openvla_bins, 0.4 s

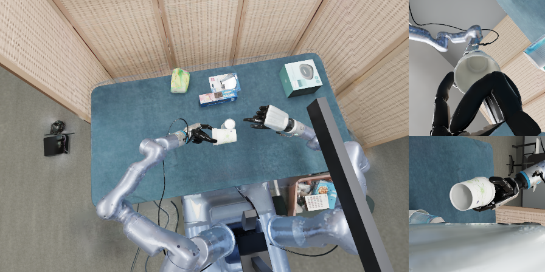R 181 -53 851, -84 27 47, -53 -25 -81, 71, tips -23 83 131, -34 139 143, -36 73 93, -45 82 72, -60 80 61. L 43 2 909, 99 -7 -7, 3 -48 88, 73, tips 33 78 131, 46 140 137, 41 79 82, 52 86 67, 65 83 53. Camera 1113, -1 -28 -96

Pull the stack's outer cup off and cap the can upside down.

126 150 120 137 109 130 193 128 128 128 128 128 128 128 128 128 128 128 128 128 128 128 138 138 111 124 159 113 170 128 128 128 128 128 128 128 128 128 128 128 128 128 128 128
